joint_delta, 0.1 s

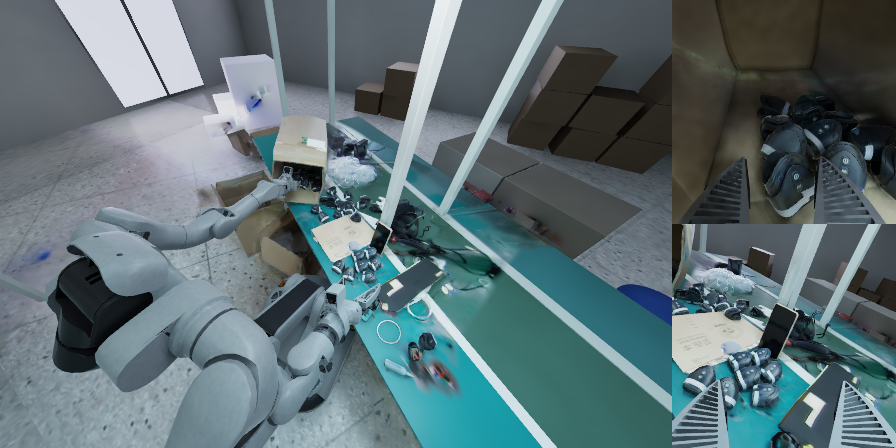R joints -156 5 4 -166 -21 -23 16, 356 -255 186, 92 1 -40, 14 -94 31, 119. L joints 45 10 8 -52 -19 32 28, 828 414 74, 76 41 -50, 40 -91 -15, 73. Camera -2 -358 871, 59 33 -73, 50 -87 1

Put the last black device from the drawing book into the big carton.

L529500493435496535516502
